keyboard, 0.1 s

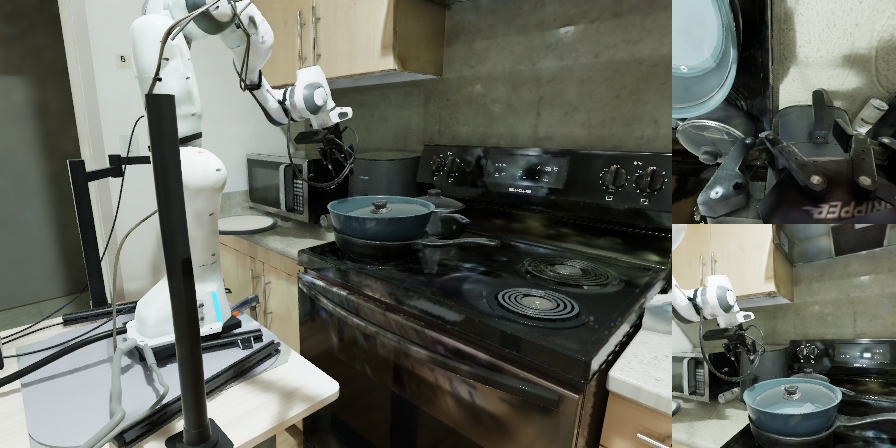R 24 151 1315, 32 93 20, -68 8 73, 67. Camera 355, 0 24 97, 100 0 0

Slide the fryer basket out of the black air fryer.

> d5 f8 w14 i1 z4
